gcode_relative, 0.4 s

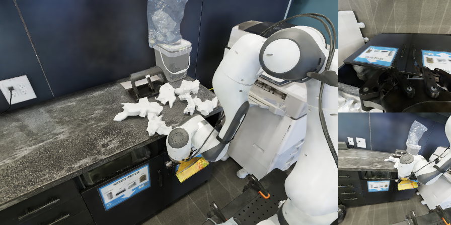R 461 125 -54, 32 -28 -91, 6 96 -27, 49. Camera -33 499 737, 66 -42 -62, -53 -85 1

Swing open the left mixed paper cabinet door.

G91 G1 X18.7 Y9.6 Z-44.8 A2.9 B-4.8 C-1.3 S49.5
